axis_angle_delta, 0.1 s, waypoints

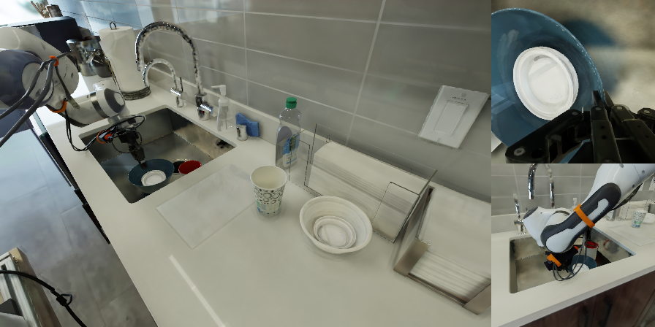R 529 390 -110, -5 -40 -91, 7 91 -41, 4. Camera 237 -467 497, 58 54 -62, 66 -75 -4

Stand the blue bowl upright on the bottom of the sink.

position: 0.4 0.2 -0.3; rotation: -0.17 -0.86 -0.49 1.5; gripper: 0.0
